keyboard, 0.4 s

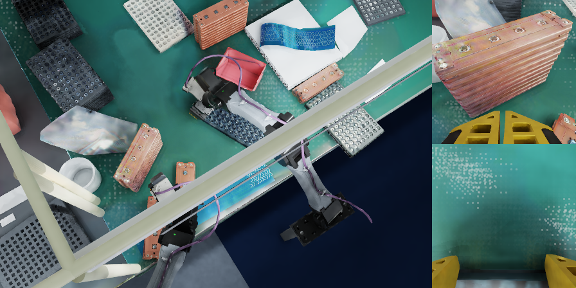R -56 1329 560, -41 88 24, 53 1 85, 65. L -177 1192 238, -55 42 72, 80 2 60, 0. Camera 1349, 0 96 29, 100 0 0

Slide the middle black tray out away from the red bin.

R> a19 r8 w13 k1 l1
